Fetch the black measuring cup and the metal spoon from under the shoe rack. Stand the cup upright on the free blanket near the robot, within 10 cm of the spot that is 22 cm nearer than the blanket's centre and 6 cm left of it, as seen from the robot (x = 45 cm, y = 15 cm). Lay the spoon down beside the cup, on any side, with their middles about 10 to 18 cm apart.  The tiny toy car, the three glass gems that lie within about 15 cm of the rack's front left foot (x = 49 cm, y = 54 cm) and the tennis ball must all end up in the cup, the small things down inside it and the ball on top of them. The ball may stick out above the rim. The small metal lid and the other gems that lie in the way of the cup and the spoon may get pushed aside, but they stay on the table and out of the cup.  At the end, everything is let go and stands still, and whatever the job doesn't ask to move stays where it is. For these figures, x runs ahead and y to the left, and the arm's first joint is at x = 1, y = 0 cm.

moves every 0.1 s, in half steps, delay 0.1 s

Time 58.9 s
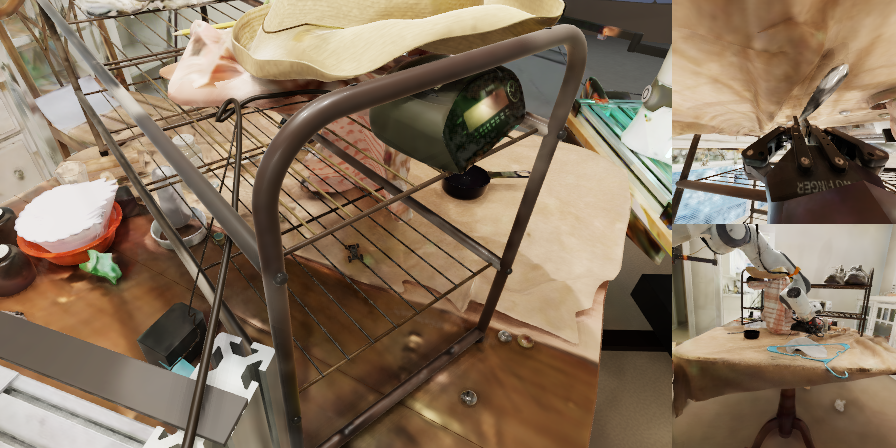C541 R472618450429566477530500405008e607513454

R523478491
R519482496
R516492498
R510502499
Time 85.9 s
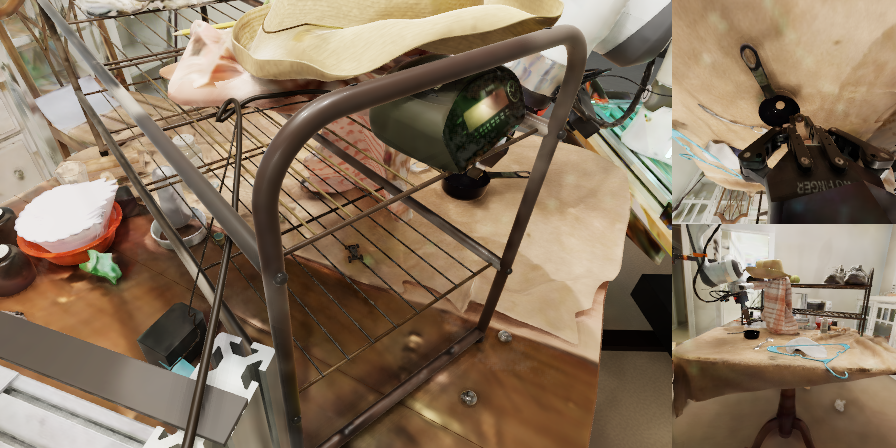C541 R567607415472596510466500406019e653464450

R511534542497494494490
R509542523
R509548509
R509544505
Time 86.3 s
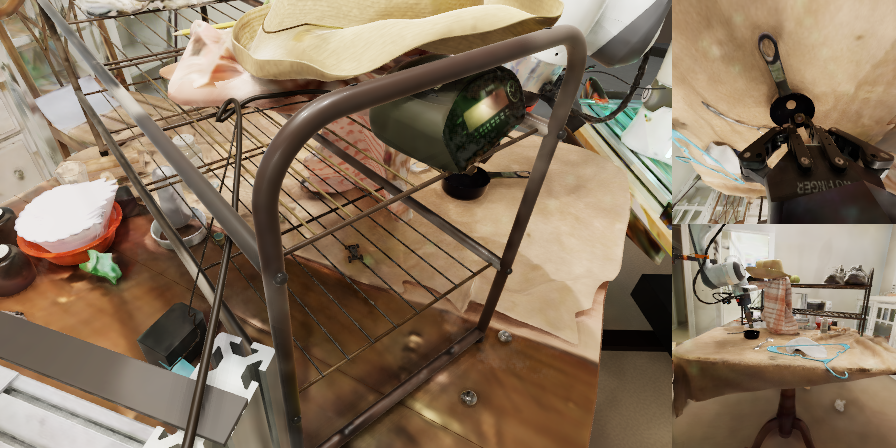C541 R567611421474596508468499405019e651465452

R506538503
R502532502
R500528502
R498526500
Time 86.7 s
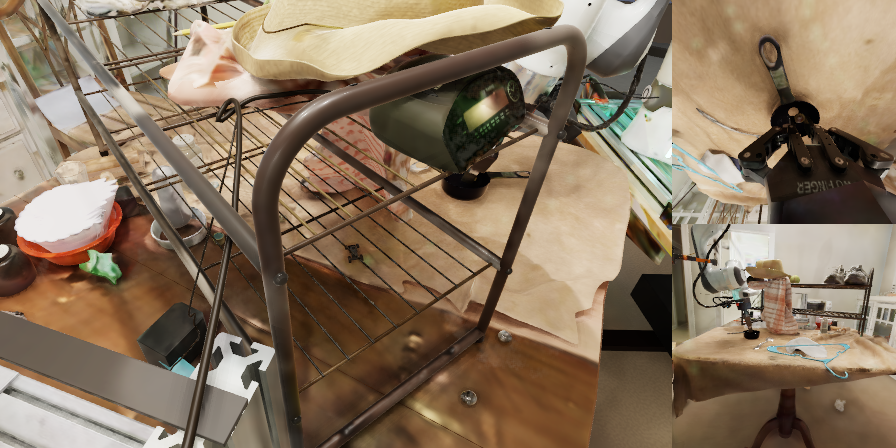C541 R568615422476597507469499405019e648467450

R498526500
R498526498
R498522498
R498516498
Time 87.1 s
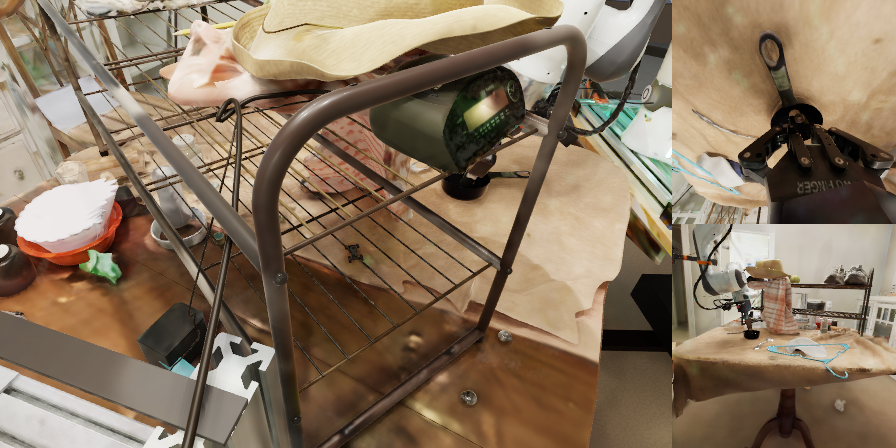C541 R567618422476597507469499405019e646468449

R500510498502502502514
R500508498502502502510
R502506498502502502510
R502506498
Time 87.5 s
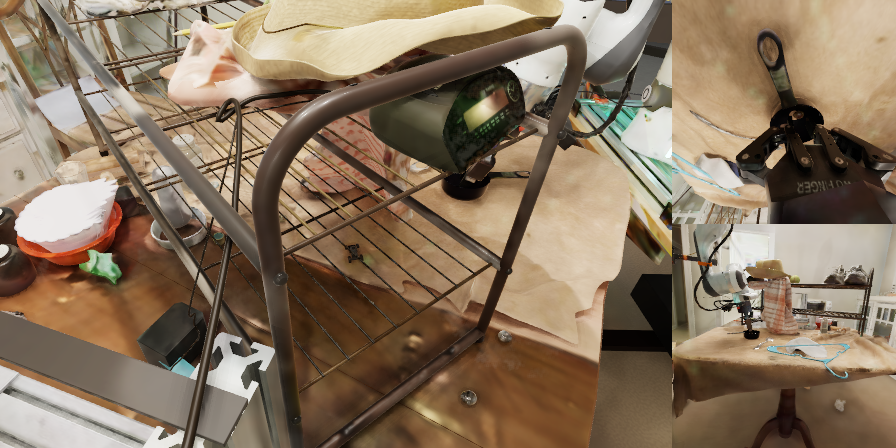C541 R567619422476597507469500405027e645469448

R502506498
R500504498
hold
hold
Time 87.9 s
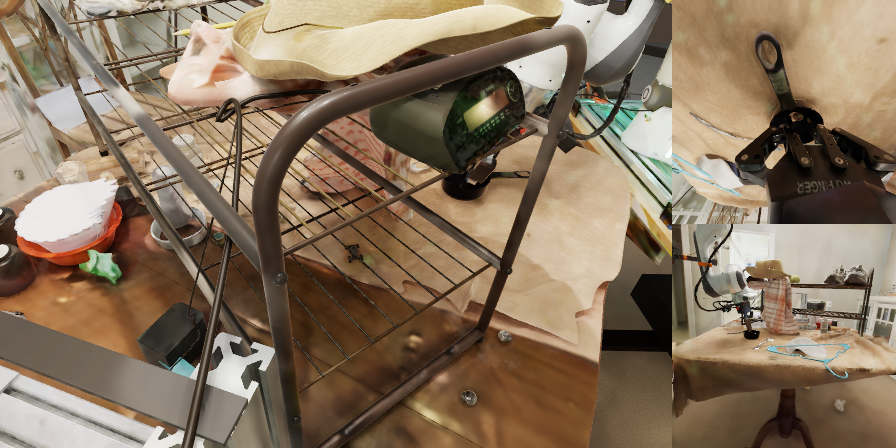C541 R567620422475597508469500405029e645469448

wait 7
R502472500
R504444499
R510420473501500504500
R518404454503498506500
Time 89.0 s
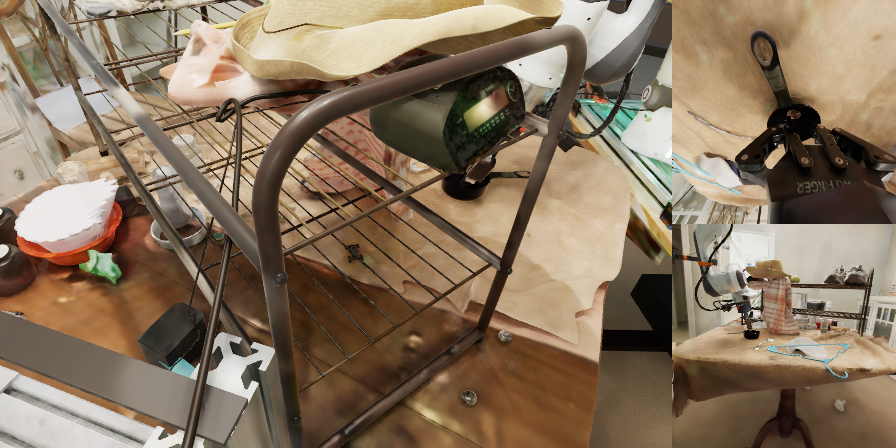C541 R566617421474596507468499405029e646468448

R529426435507498509500
R535452422507500511500
R537480418509500511500
R525494445509502507500
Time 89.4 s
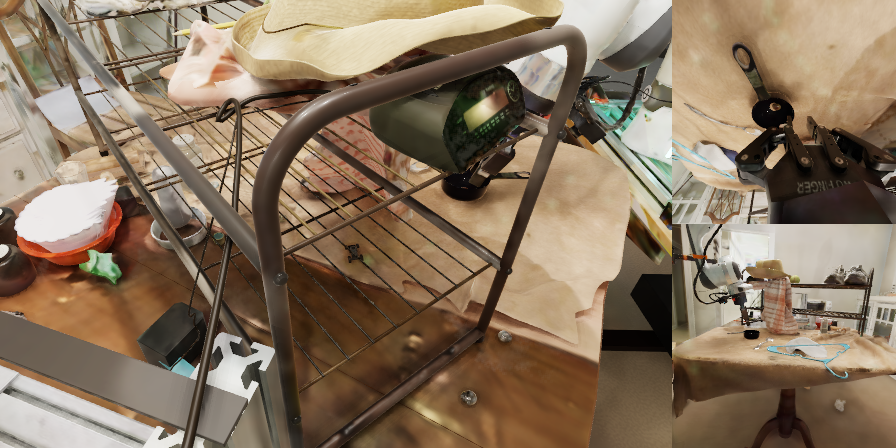C541 R568608409468594507471497404029e653465448

R515498446509502509500
R506502438511502511500
R504506424510502515500
R502508440509502511500
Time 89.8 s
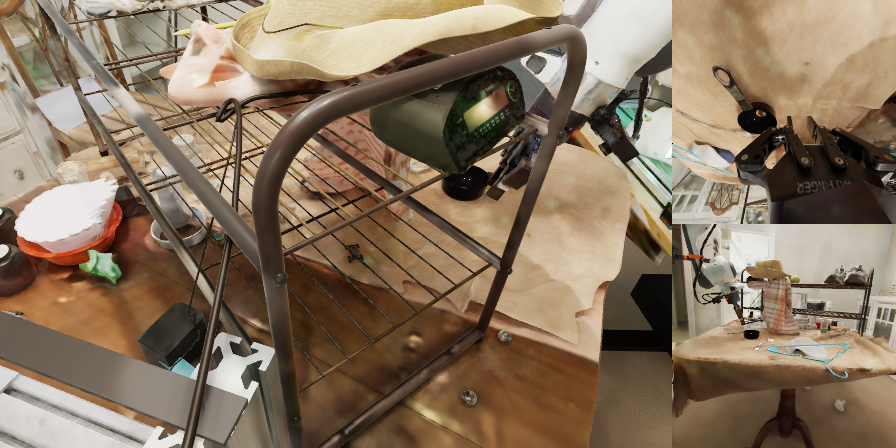C541 R571607398463592508472497404029e654465445

R503510434509502511500
R501508432510500513500
R500508421510500515500
R500506437508502513500
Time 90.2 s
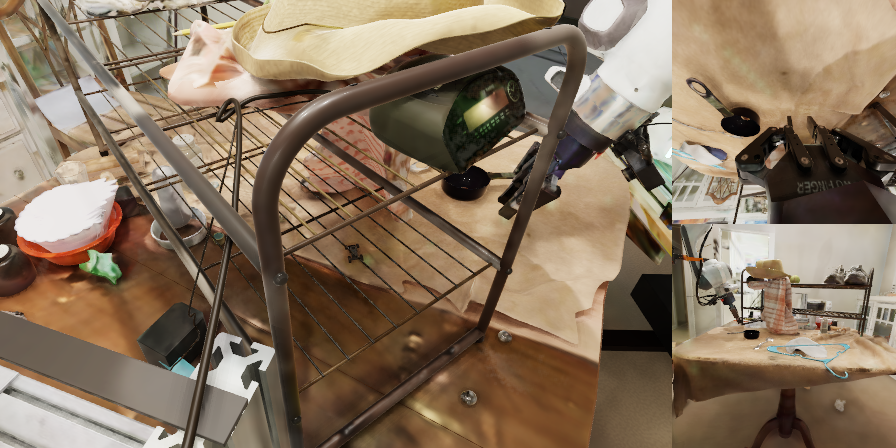C541 R573608387457590509473497404029e654467439

R501508432508502513506
R499508429510502515506
R501506417510500515500
R500506436508500513500
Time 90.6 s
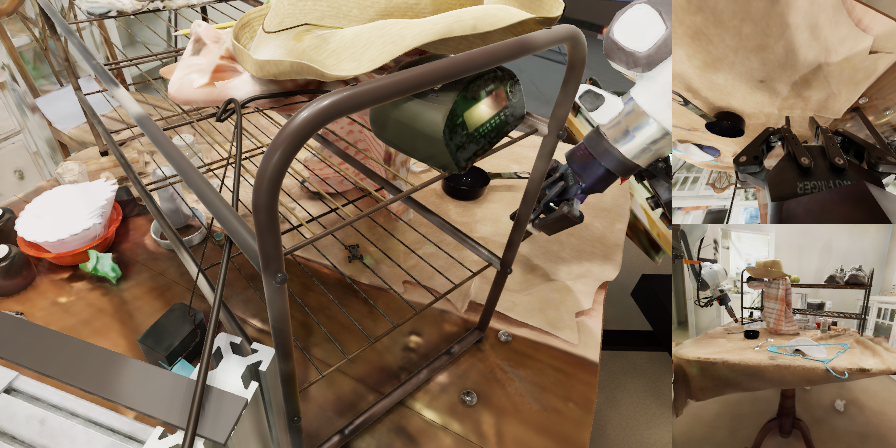C541 R574609376451587511474497404035e654470432

R501506432508500513500
R499508429508502515500
R499506417510502517500
R499506433508502513500
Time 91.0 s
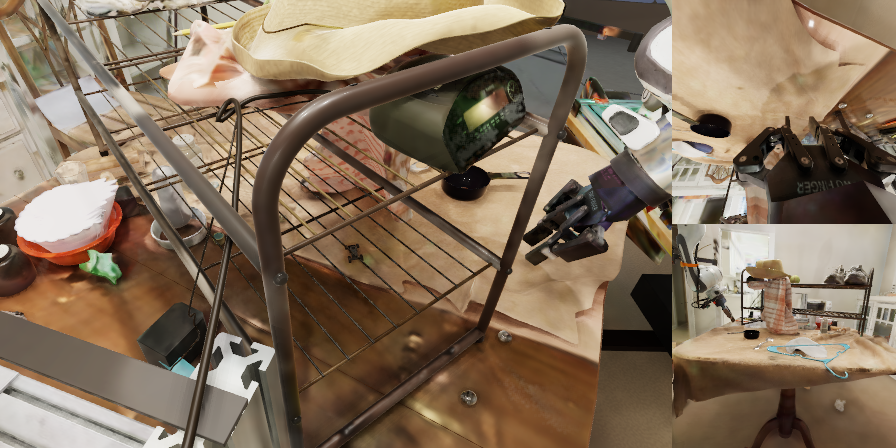C541 R575610365446583512475497403035e654473426

R497508429508500513500
R492508426508502513500
R489508416508502513500
R490506436507502511500
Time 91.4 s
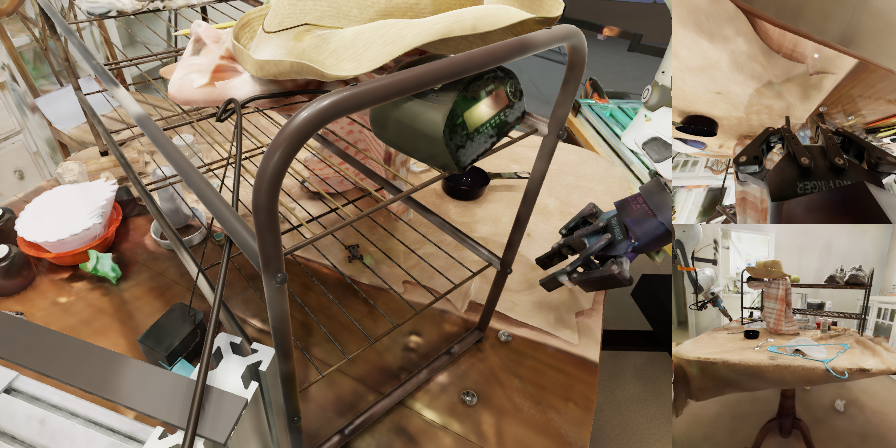C541 R576611353441579513476498403035e655478419

R480510435505502507500
R468510433506502503500
R459508430504504501500
R447510430505504495500
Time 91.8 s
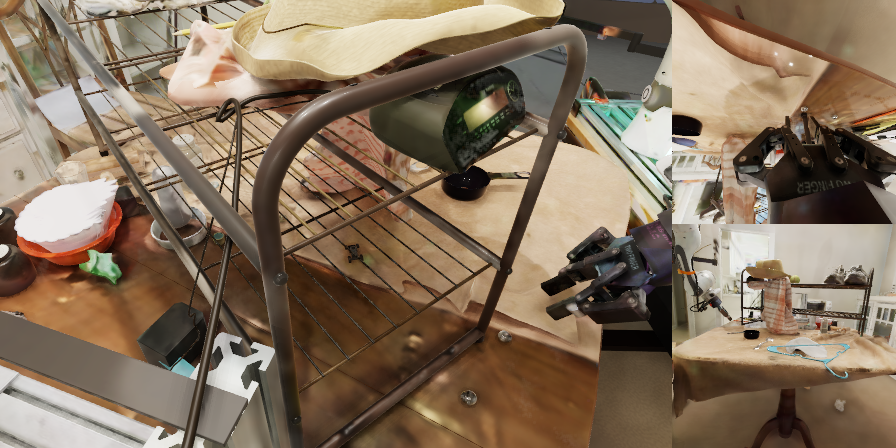C541 R573611342437577512477497403035e654483413

R436514433506502489500
R435514441506502487500
R426516448504502482500
R422516449505502480500
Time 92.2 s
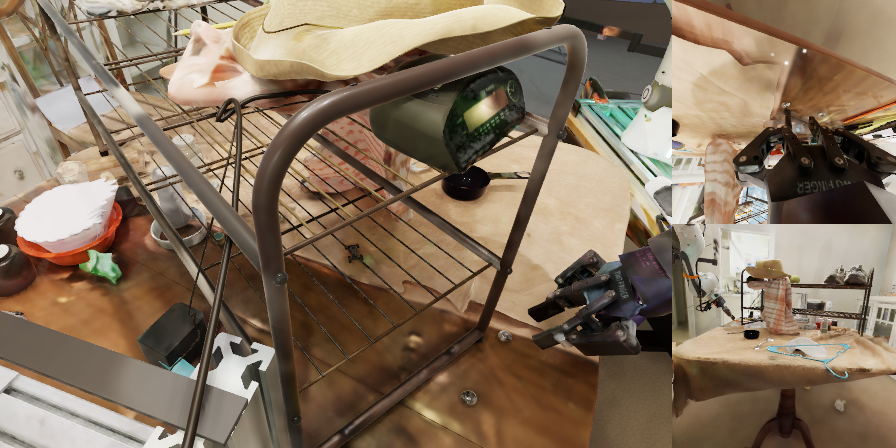C541 R565612332439578512476496403035e649491408

R429516456503500480500
R433516457503500480500
R441516460503500480500
R450514463505500480500
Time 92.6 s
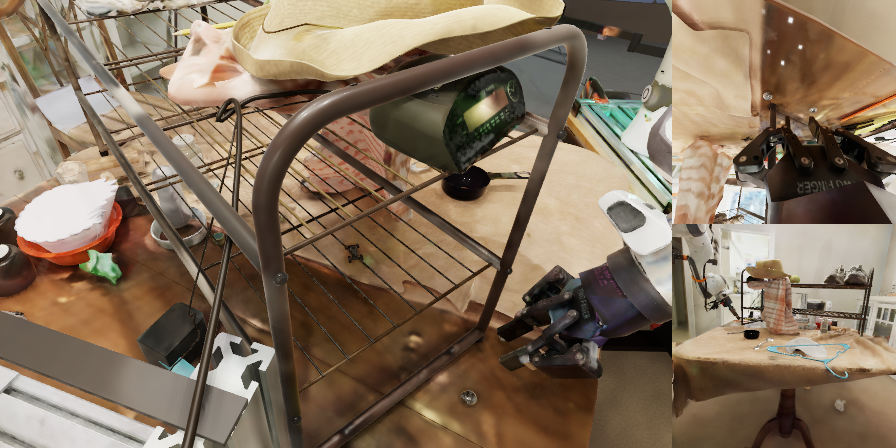C541 R553613326444582511476496403035e642499407

R460512466504500482500
R467510472504500484500
R475510477502500486500
R482508482502500486500
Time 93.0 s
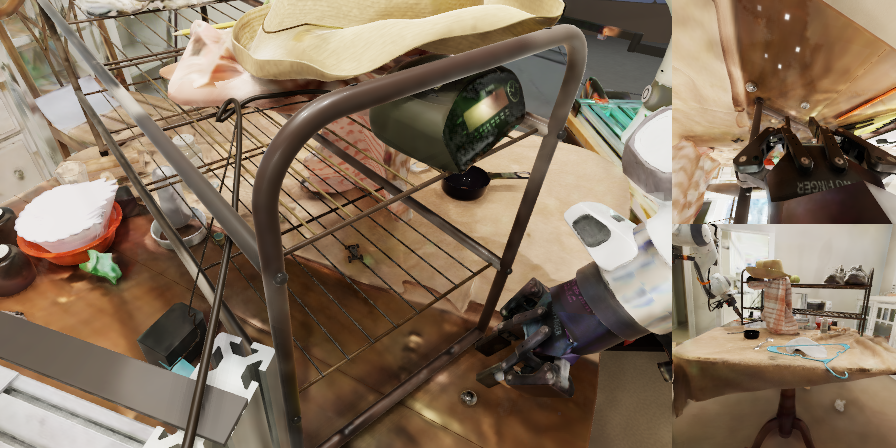C541 R546614322447584510476497403035e638506406

R486506486504500486500
R487506488504500486500
R489504489504500486500
R489504491504500486500
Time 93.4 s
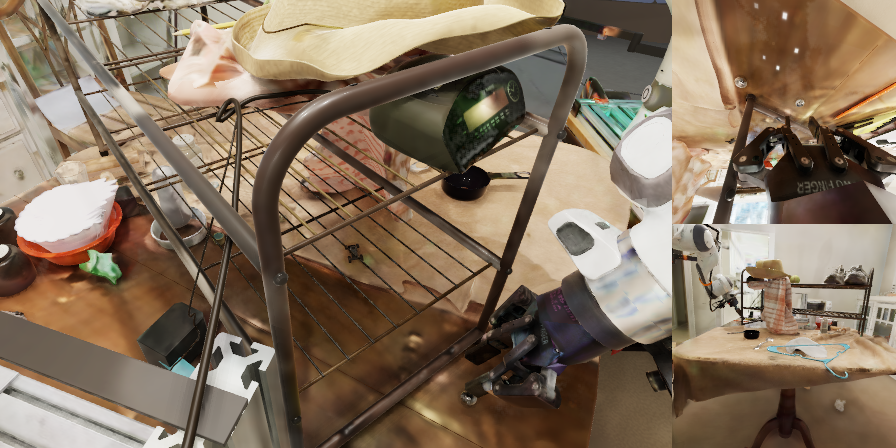C541 R543615319449585510476497403035e636511405

R495504493504500486500
R501504496504500488500
R504504499504500488500
R508504501504500488500
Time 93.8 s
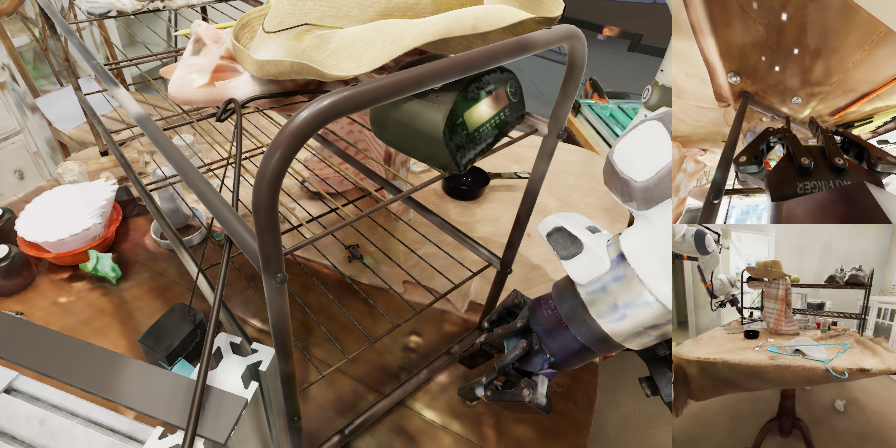C541 R541615318450586510476497403035e635514404

R510502503504500488500
R510502503504500488500
R506500503503498490500
R504500501503498494500
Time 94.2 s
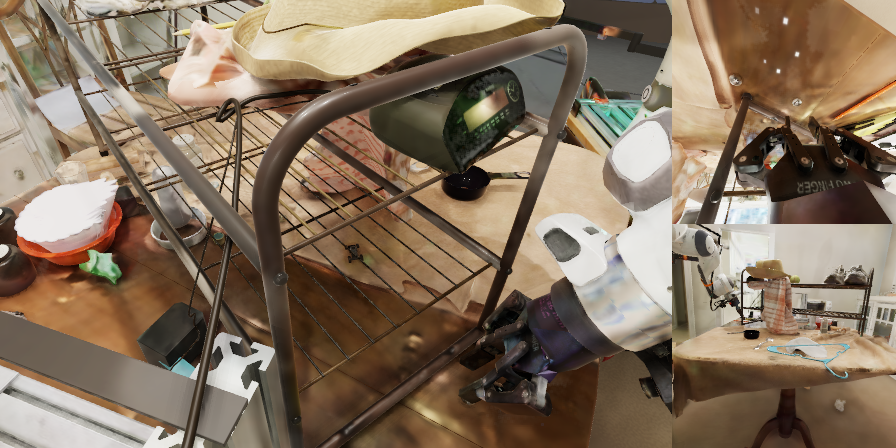C541 R542615318452587511475499403035e634514404

hold
hold
hold
hold
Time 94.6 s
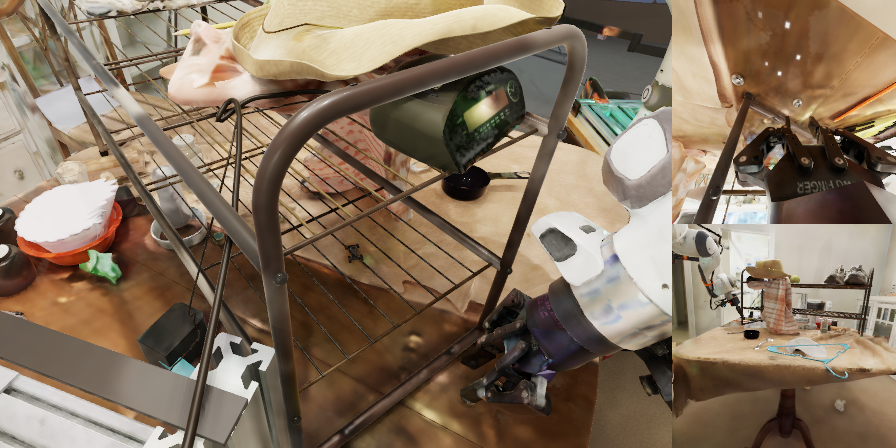C541 R542615318454588512476500403035e634515405

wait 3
R500510500
R500524500
R500536500
R498542498
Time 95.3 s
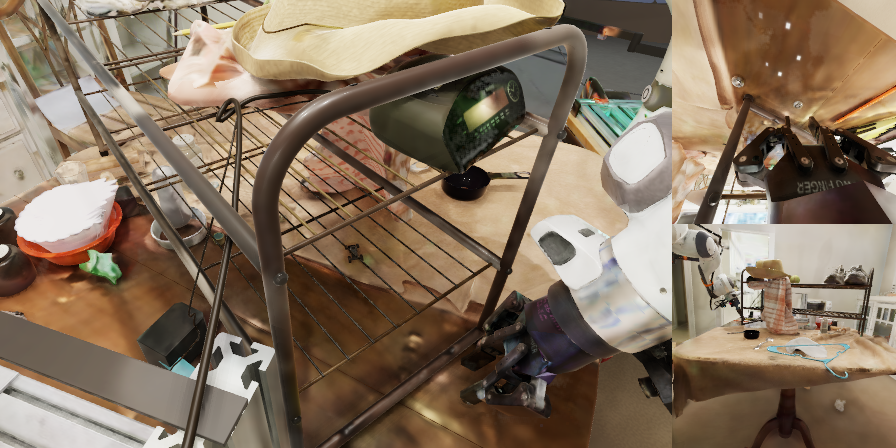C541 R543617319455588512476501403035e634516404

R495538495
R493530493
R493522491
R491516491495500505500
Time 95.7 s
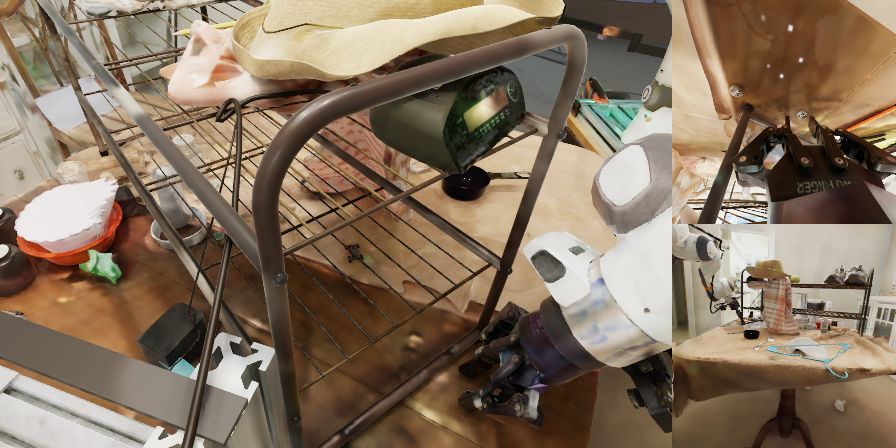C541 R543622320456589513476502403035e633519404

R491512491495500505500
R491512489495500505500
R491510489495500505500
R493510489495500505500
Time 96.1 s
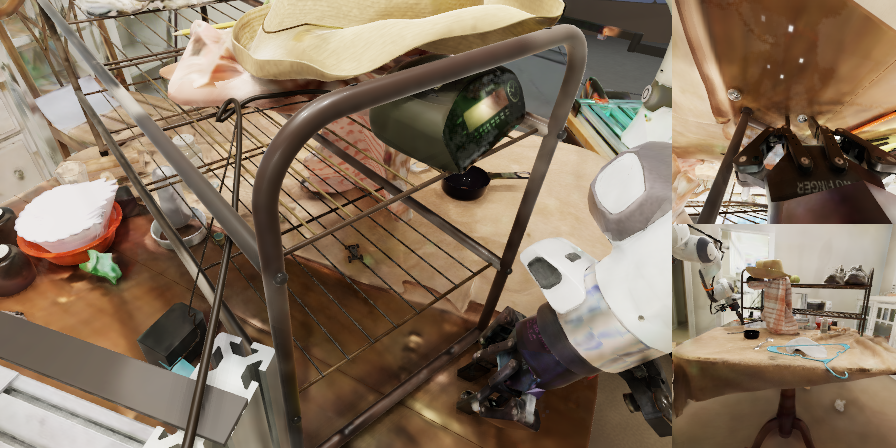C541 R543624319456589513475502403035e633520404

R493512491495500505500
R495512491495500505500
R495512493495500505500
R495514493495500505500
R495512493495500505500
R495512493495500505500
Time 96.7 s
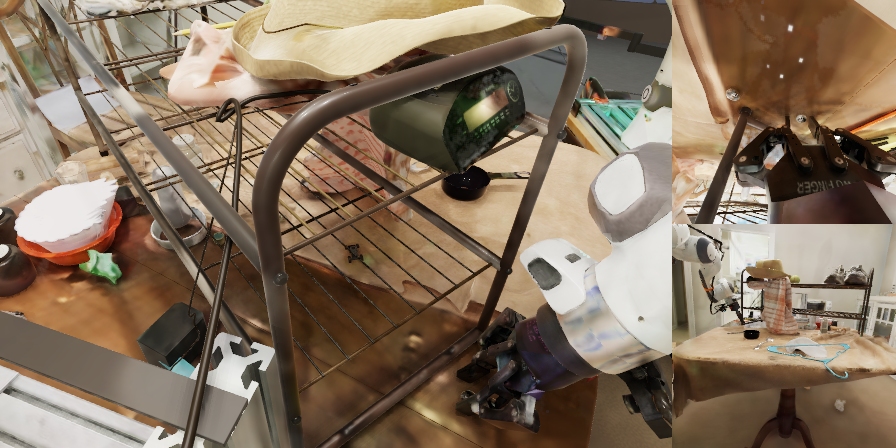C541 R543624319455589513476502403035e633521403

R497512496496500503491
R499512496496500503491
R500512500498500502489
R501512506500502500495
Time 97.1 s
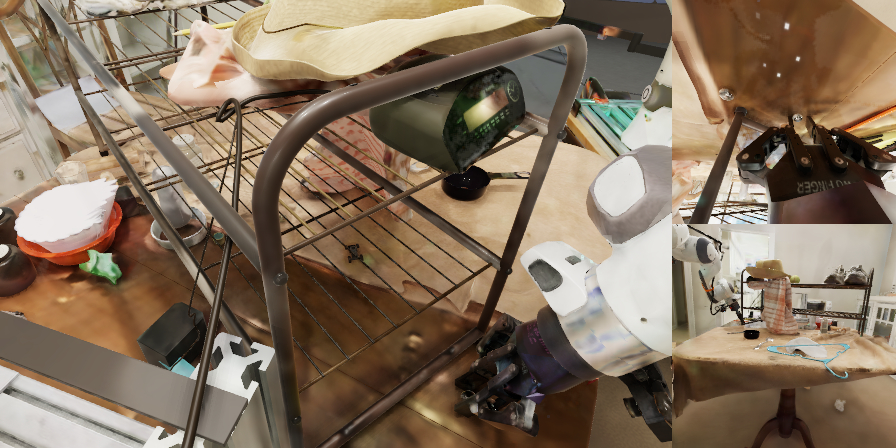C541 R542624318454588511476500403025e633521403

R501514506500502500490
R501514506500502500494
R503512504500500500488
R503510504500500500489
